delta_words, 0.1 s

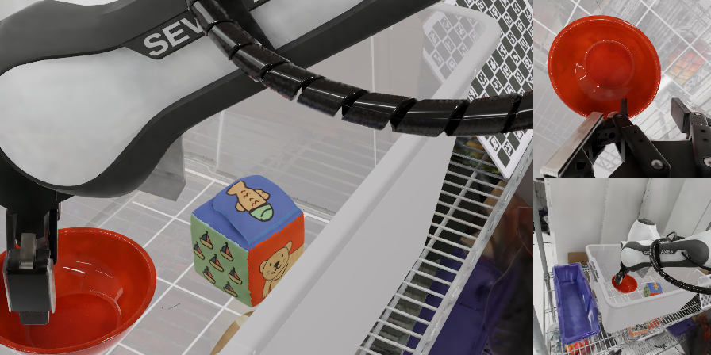R -181 462 480, -14 99 5, 14 7 -99, 52. Camera 576, 0 59 80, 100 0 0

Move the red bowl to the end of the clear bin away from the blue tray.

R right 20 down 32 near 7 tipaway 3 ccw 6 tipright 5 open 1
